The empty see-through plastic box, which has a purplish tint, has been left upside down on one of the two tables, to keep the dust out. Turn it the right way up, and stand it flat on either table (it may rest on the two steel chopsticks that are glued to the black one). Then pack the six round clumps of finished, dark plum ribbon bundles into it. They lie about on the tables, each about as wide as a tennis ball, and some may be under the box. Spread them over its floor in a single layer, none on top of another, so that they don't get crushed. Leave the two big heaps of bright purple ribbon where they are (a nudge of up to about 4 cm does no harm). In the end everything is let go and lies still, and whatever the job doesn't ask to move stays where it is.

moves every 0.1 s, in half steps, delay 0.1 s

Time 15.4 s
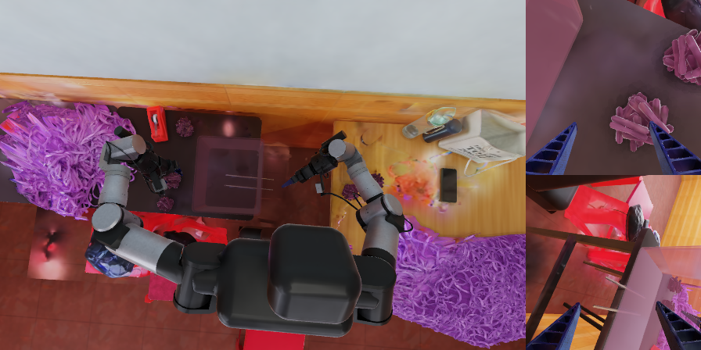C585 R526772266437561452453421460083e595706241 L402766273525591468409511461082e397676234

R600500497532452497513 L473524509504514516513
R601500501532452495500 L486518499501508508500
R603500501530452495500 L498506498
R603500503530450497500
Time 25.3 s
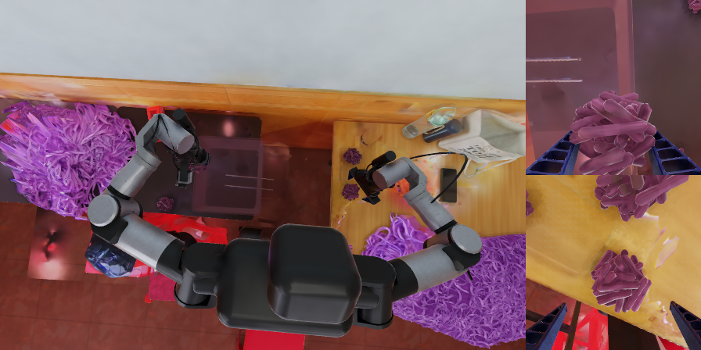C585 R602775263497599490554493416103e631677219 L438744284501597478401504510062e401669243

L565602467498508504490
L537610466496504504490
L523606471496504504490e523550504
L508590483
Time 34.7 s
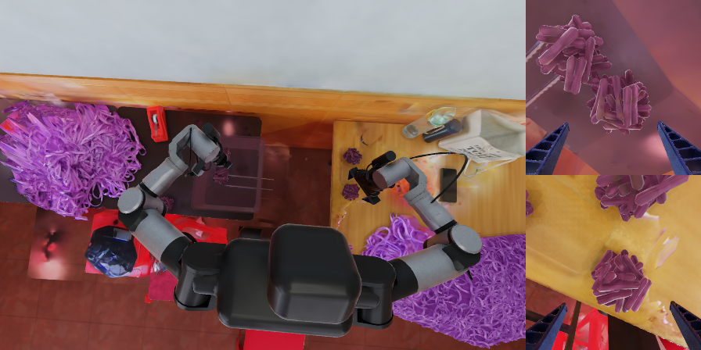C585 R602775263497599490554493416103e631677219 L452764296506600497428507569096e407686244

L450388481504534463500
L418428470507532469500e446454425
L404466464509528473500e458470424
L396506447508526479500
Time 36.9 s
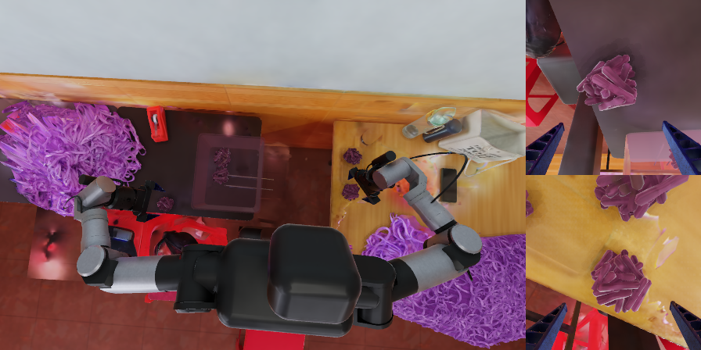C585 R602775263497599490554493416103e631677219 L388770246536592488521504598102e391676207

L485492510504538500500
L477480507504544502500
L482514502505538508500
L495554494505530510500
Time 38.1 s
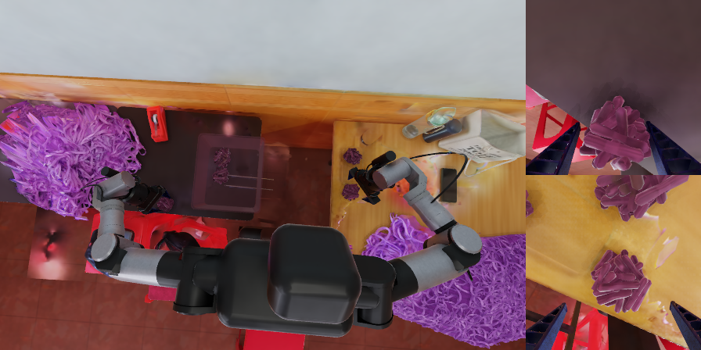C585 R602775263497599490554493416103e631677219 L386784245523595480559502581062e394685212

L502500502500500500473
L502500500500500500479
L502500500500500500480
L500500498500500500480
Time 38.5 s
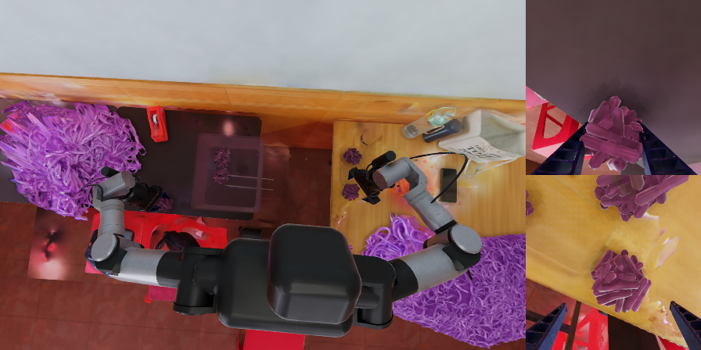C585 R602775263497599490554493416103e631677219 L387784246523595480559502581049e394685212

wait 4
L509474511498506498490
L520450520498512496490
L538428540500514496490
L551416549499512494490
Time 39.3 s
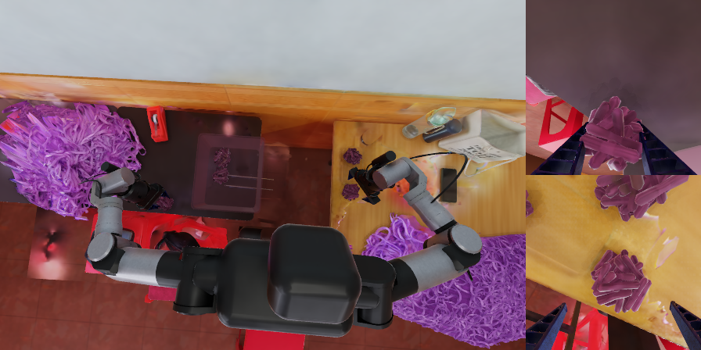C585 R602775263497599490554493416103e631677219 L390778248524595478563503578049e393681213

L562408558503514494490
L566404557504514496490
L572402551504514496490
L574402550506514495490
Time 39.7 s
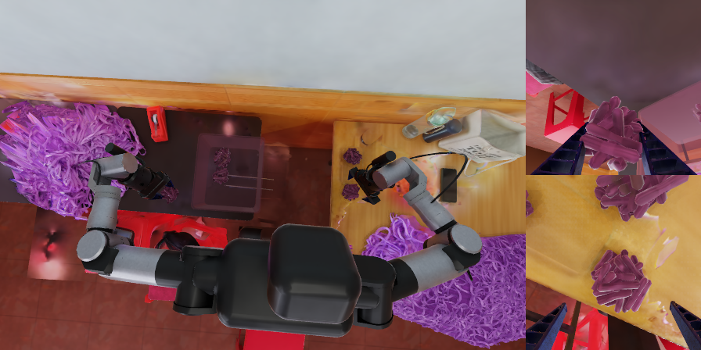C585 R602775263497599490554493416103e631677219 L403759258526594476569499572049e391673217

L583410541506514497490
L592414534508514499490
L608444517508518499490e503468524
L619474505506518501490e507488531
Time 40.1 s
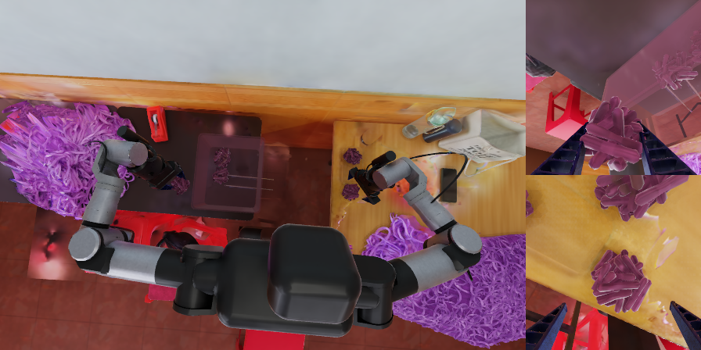C585 R602775263497599490554493416103e631677219 L421741266525594478575495566049e391667222

L617522484503520506490
L610552474503524508490
L585586463501524510490
L560604463501524512490
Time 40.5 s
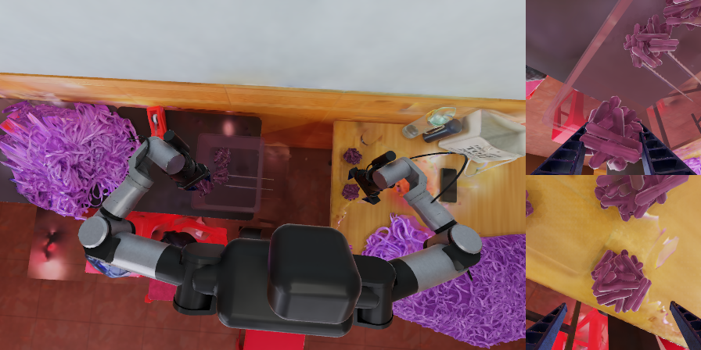C585 R602775263497599490554493416103e631677219 L443747264517596478584498555049e394673228

L538608464499520512490
L525602471499516512490
L512586481499512510490
L507574489499510508490e524534514
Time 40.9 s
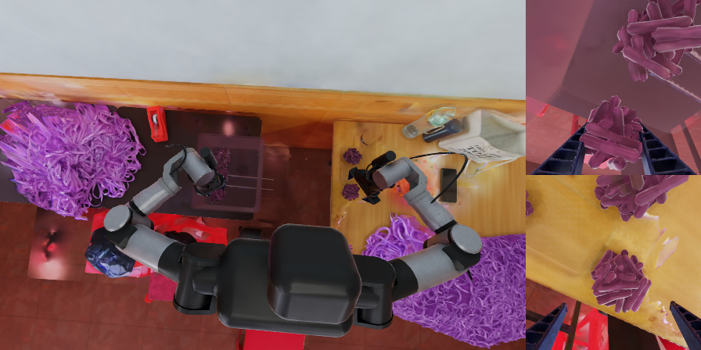C585 R602775263497599490554493416103e631677219 L449769258505597477590506543049e400687232

L502552498501508508490e518520514
L500538498501506506490
L500518500500504502531
L500506500500502500531
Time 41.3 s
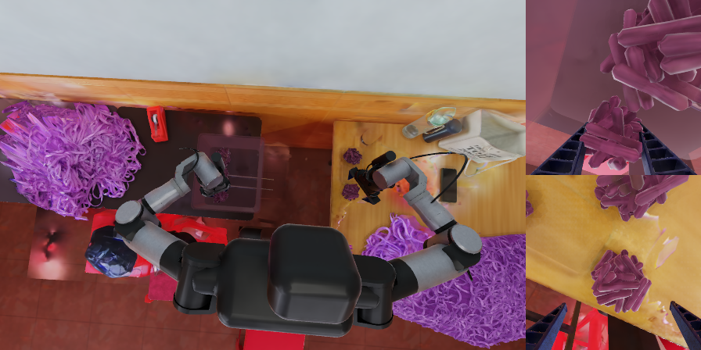C585 R602775263497599490554493416103e631677219 L450779257499597478592510538053e404692234

L500500502500500500523
L500500502500500500505
hold
hold
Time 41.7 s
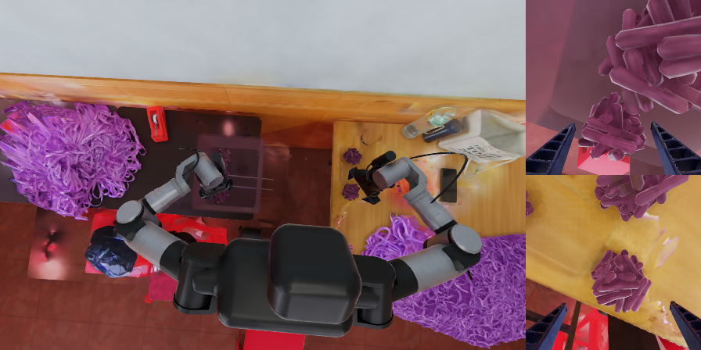C585 R602775263497599490554493416103e631678218 L450779257499597478592510538079e403691234

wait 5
R499524490506490499500 L500474500
R498550478512480499500 L500446500500498500500
R495564470510474501500 L497416512504496500524
R496562480512474501500 L494398515506496499524
R497550490510480499500 L479390532508494501513
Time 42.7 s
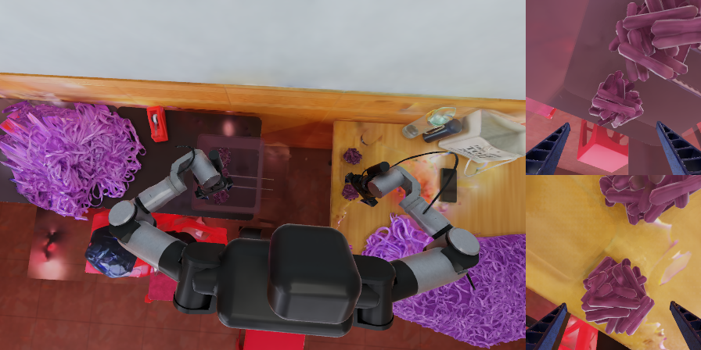C585 R602785260499600498566499425103e631680216 L450766257500597477591510540095e401686235

R495536492506486499500 L468390544508494501500
R496518500502492500460 L442416560510494501500e478416498
R500506496500498500460 L419444571510496501500e481422492
R500500500500500500460 L401474573506494503500
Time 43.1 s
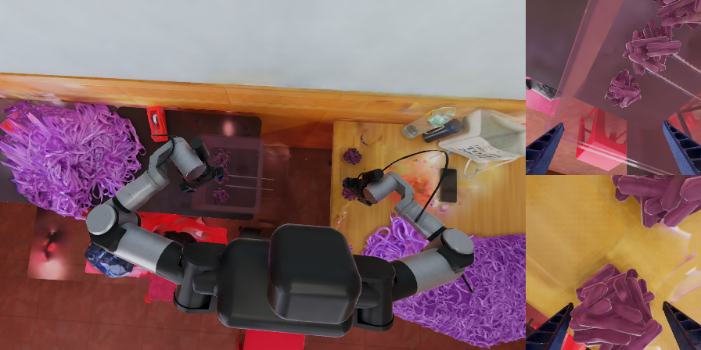C585 R602791259499600502572502431081e631683214 L441747266500598482590507543102e397672235

R500500500500500500460 L397490573506494503500
R500500500500500500460 L393496572506494503500
R500500500500500500460 L391496570508494503500
R500500500500500500460 L394492562508494503500
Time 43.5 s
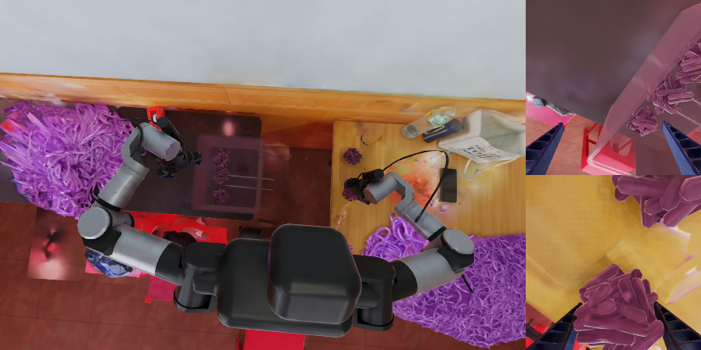C585 R602791259499600502572502431071e631683214 L419745281499599486589507544102e396666234

L395488555508494503500
L408484546506494503500
L419484537506496503500
L438486527506498503500
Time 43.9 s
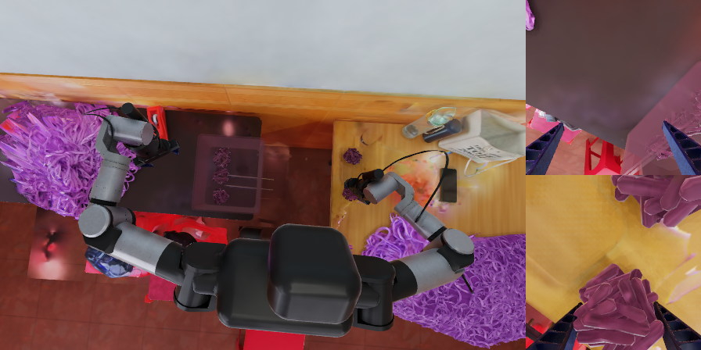C585 R602791259499600502572502431071e631683214 L399743291497600491588507547102e397666236

L450488519504496504500
L473492511
L492498503e500490504
hold
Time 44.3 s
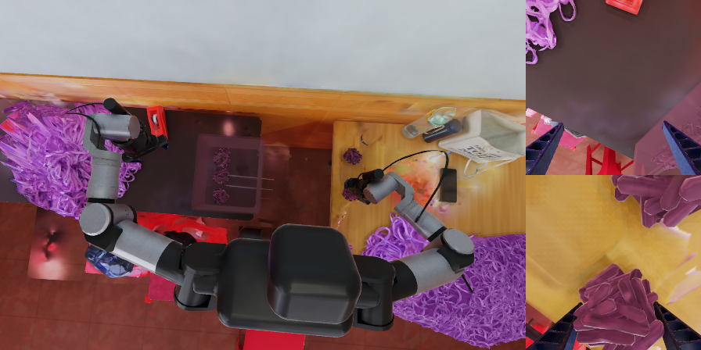C585 R602791259499600502572502431071e631683214 L391741294496600494587507548102e397665238

L496498500
hold
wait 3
R488486501502486500490
R478472502504472502490
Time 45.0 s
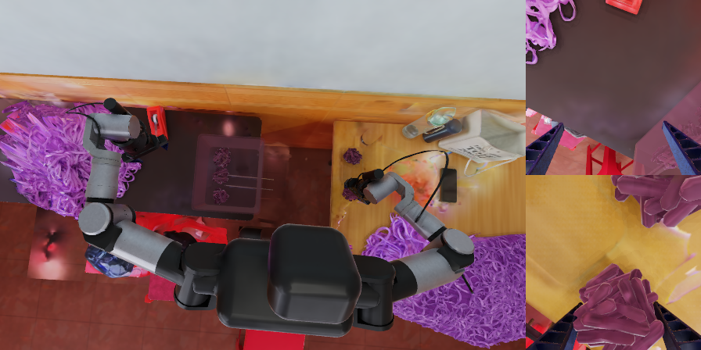C585 R601791259499600502573502432071e631683214 L391741294495600494587507548102e397664238

R439454509504462504490
R407442510505460506490
R381436513505458508490
R380436507503458508490
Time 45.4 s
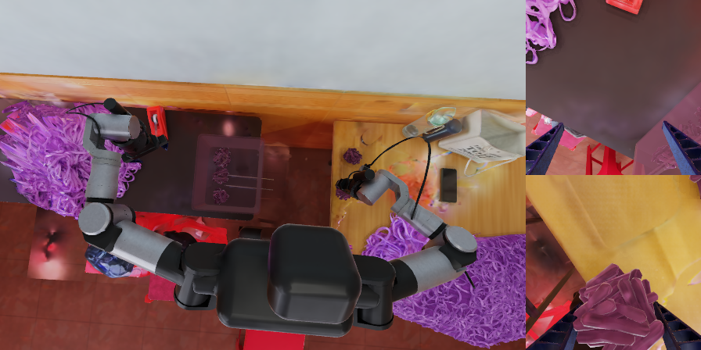C585 R588781261496600504588505453070e630681218 L391741294495600494587507548102e397664238

R376434507505460510490
R378434505505460508490
R377434501503462510490e456528559
R377432501505462510490e448528562
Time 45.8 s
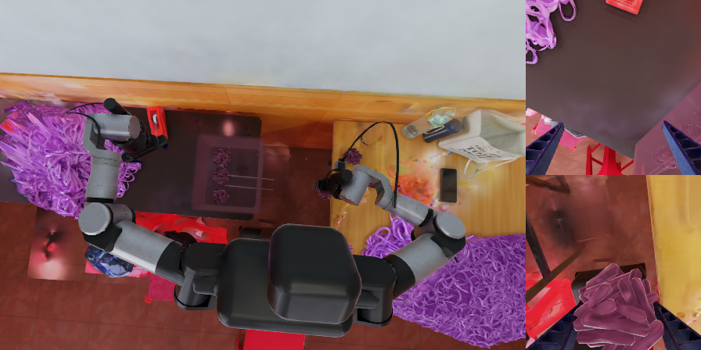C585 R563768261490599504597511480070e624684229 L391741294495600494587507548102e397664238

R380432503507460509490
R377430501507460511490
R379434499507460511490
R379436497507458509490
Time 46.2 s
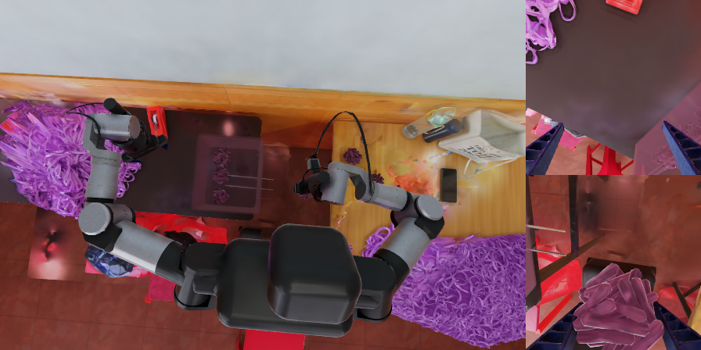C585 R535752261480598504597520512070e609687244 L391741294495600494587507548102e397664238

R379440497507458509490
R379442497507458509490
R377452493509458507490
R375462493509456507490e393464550
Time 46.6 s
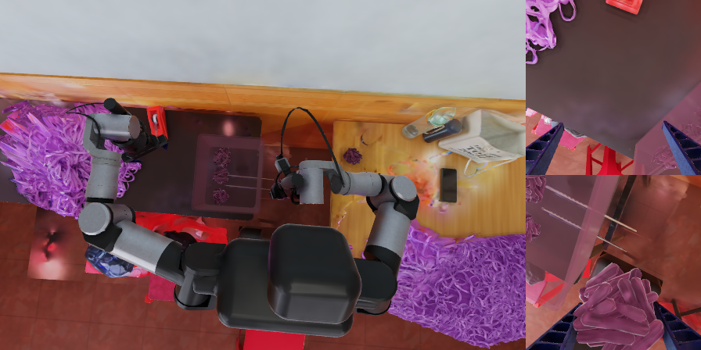C585 R513742260473596502589524538070e592686255 L391741294495600494587507548102e397664238

R376496491509456507490e395478533
R377524493511458507490
R398568489509460505490
R421598490507462505490
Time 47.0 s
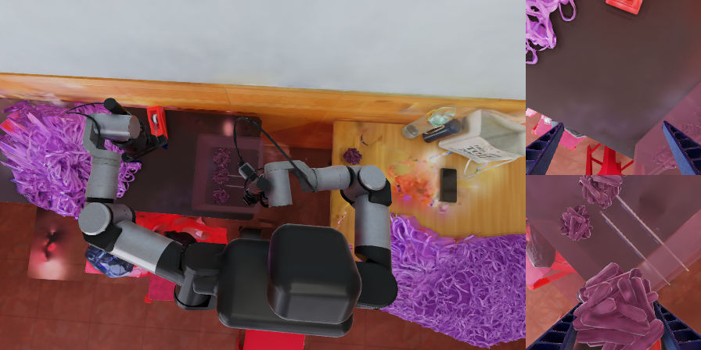C585 R486743258467594499570525567070e571684261 L391741294495600494587507548102e397664238

R453614491504466502490
R469614493504470502490
R486598498504476502490
R498584496504480502490
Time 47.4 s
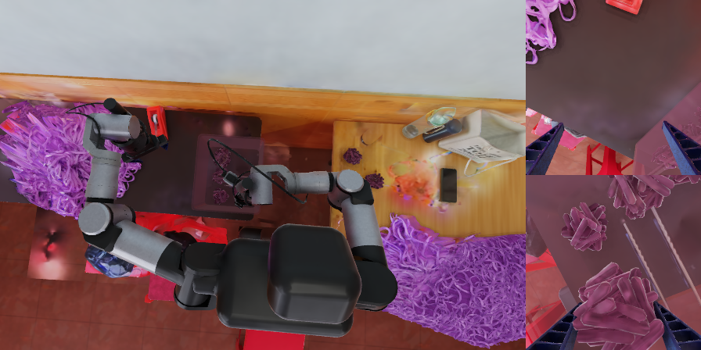C585 R476764256465594495550523584070e562692258 L391741294495600494587507548102e397664238

R500560500502484502490
R502544498500490500490e496504496
R500520500500496500514e498496502
R502506500502498500512
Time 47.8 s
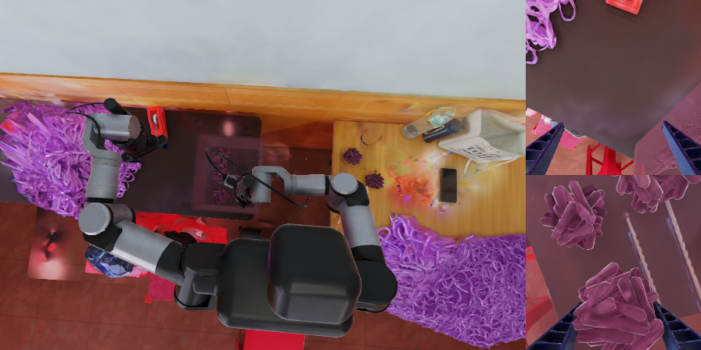C585 R476776256465593493541522589071e561695255 L391741294495600494587507548102e397664238

R498500500500500500510
hold
hold
hold
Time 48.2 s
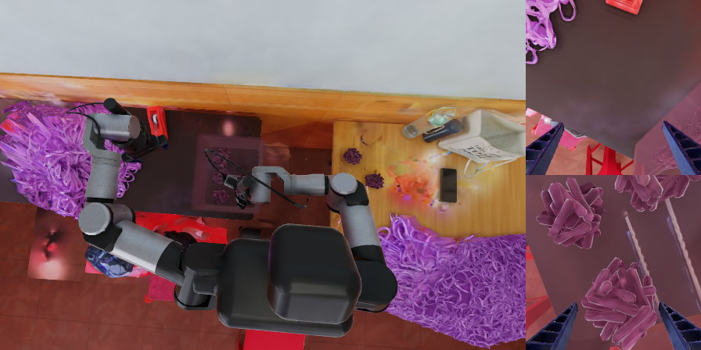C585 R476776256465593493541522589082e560695256 L391741294495600494587507548102e397664238

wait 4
R502468500
R502438500502500498500
R515406506502500496500
R531388509501500494500
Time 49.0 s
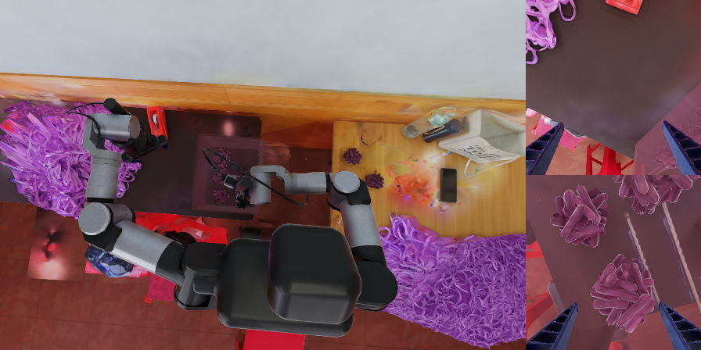C585 R478765256468594492541522588082e563690258 L391741294495600494587507548102e397664238

R564396517502504496522
R590410517500504496522
R615444522497506494512
R621468521497506494500
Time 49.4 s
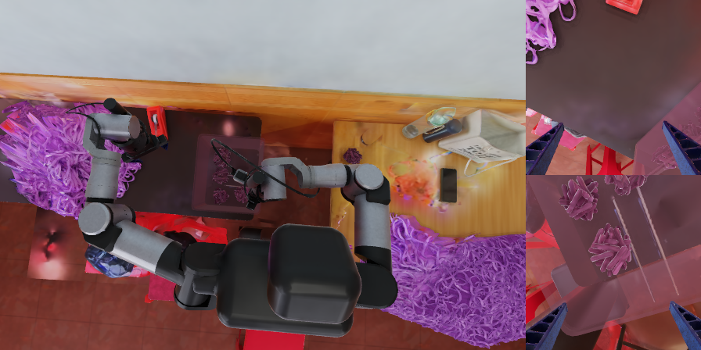C585 R495747260471596493545520587103e577681261 L391741294495600494587507548102e397664238

R631500520495510492500
R631518520495510494500
R631534518495512494500
R627540519495514494500
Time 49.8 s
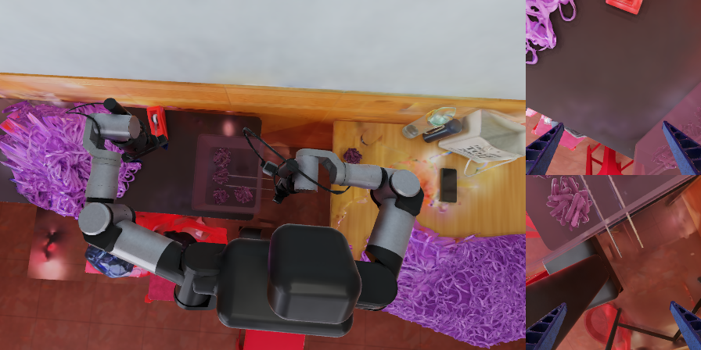C585 R520749265475597492551520584103e596678257 L391741294495600494587507548102e397664238

R624544517495512492500
R626544517495512492500
R628546517497514490500e564506443
R630548516499514490500e556506444
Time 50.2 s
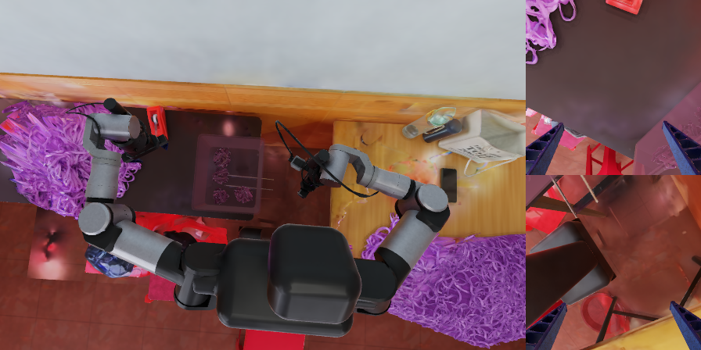C585 R546757269480598492559519579103e612677247 L391741294495600494587507548102e397664238

R630544514499512490500
R632540516499512490500
R632536516501512490500
R636534512501512490500
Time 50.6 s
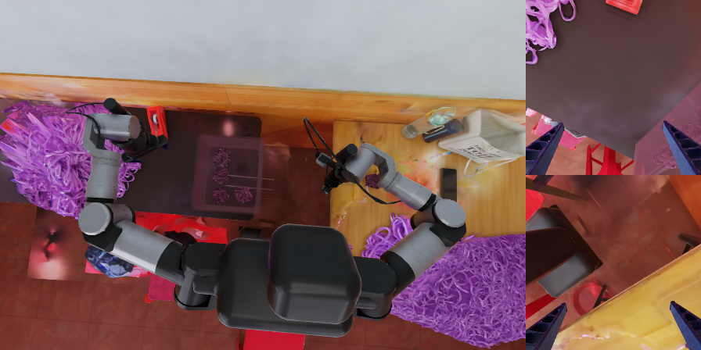C585 R572766272486599493565515574103e622676236 L391741294495600494587507548102e397664238

R638528509503512490500
R637522506503512490500
R637518504503510492500
R637514502505510493500e522492457
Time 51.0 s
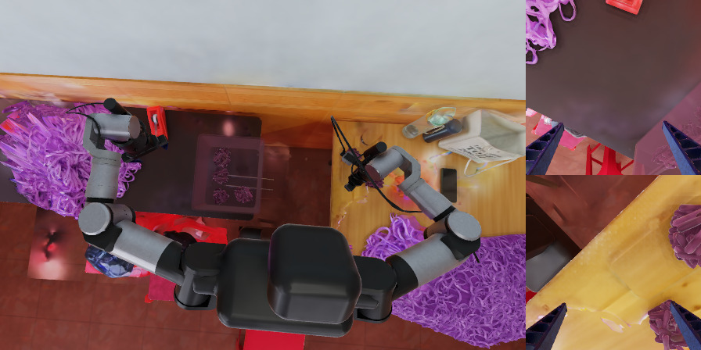C585 R600771275492600496570509570103e628673228 L391741294495600494587507548102e397664238

R620514497506510495500e520496458
R604516493508510495500
R580518494508508497500
R563518491506506497500
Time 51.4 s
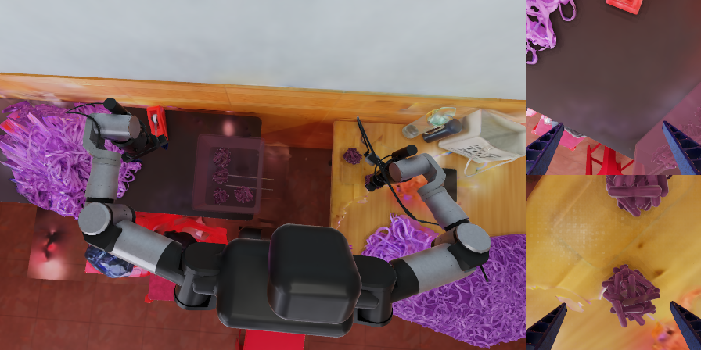C585 R623774275495600501574503567103e632671221 L391741294495600494587507548102e397664238

R534512494
R513504495
hold
hold
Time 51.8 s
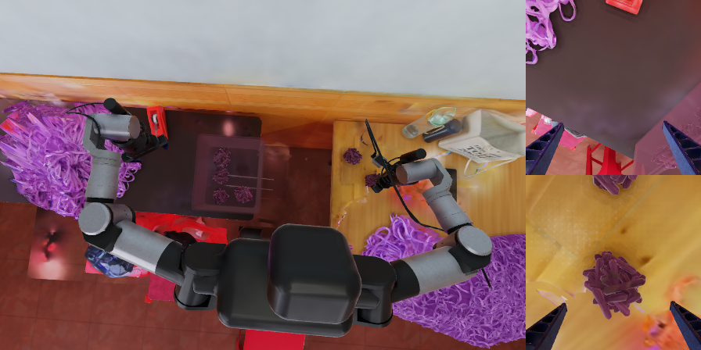C585 R629776274496600503576501565103e633671218 L391741294495600494587507548102e397664238

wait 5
R500524498502498504500
R501550494505498508500
R503562490505500510500
R503560494505500508500
R502546498504500504500
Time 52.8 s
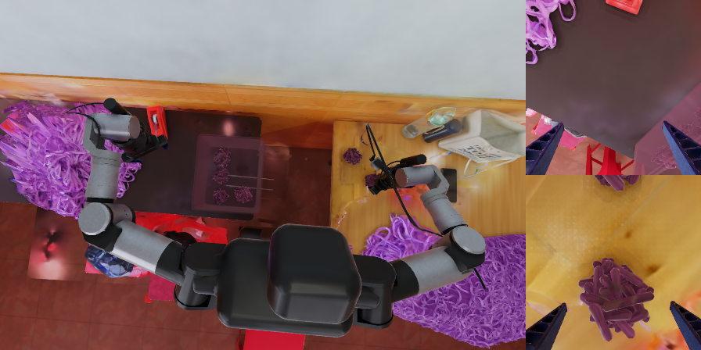C585 R629785273490599507574502567103e632676217 L391741294495600494587507548102e397664238

R500534500502500504500
R502518498500500502460
R502506498500502500460
R502502500500500500460
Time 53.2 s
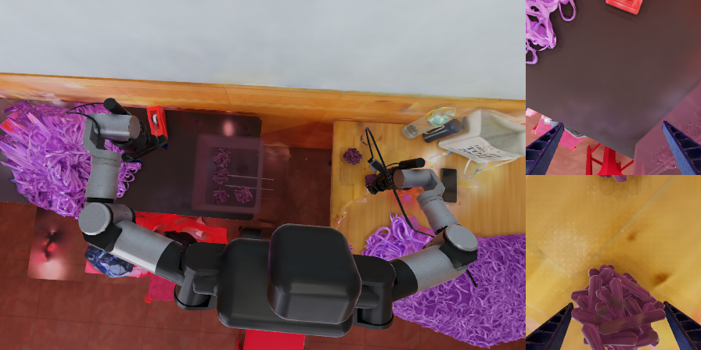C585 R628791273488599509574503567082e631680217 L391741294495600494587507548102e397664238

R502502500500500500460
R502500500500500500460
R500500500500500498460
R500502500500500500460
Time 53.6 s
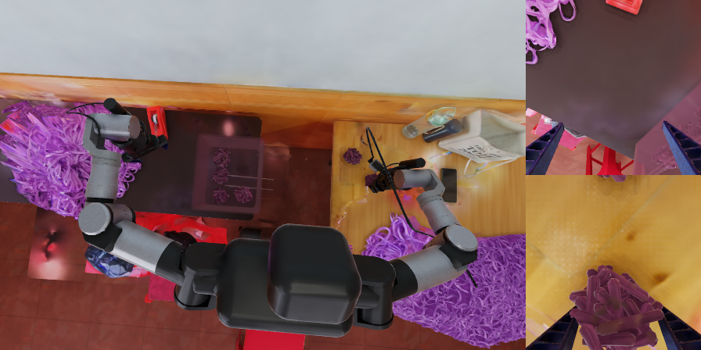C585 R629791273488599509575503567072e631680217 L391741294495600494587507548102e397664238

hold
hold
hold
hold
